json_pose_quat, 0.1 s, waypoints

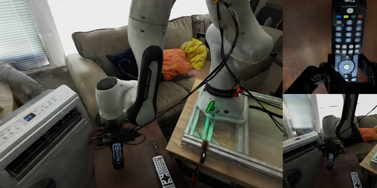R 336 366 122, 0 0 -100, 78 62 1, 49. Camera 39 697 765, 36 -69 -63, -89 -46 0
{"arm": {"position": [0.336, 0.366, 0.122], "rotation": [0.001, 0.434, 0.901, 0.003], "gripper": 0.049}}

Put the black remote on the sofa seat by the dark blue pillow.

{"arm": {"position": [0.335, 0.295, 0.157], "rotation": [0.000, 0.441, 0.898, -0.001], "gripper": 0.009}}
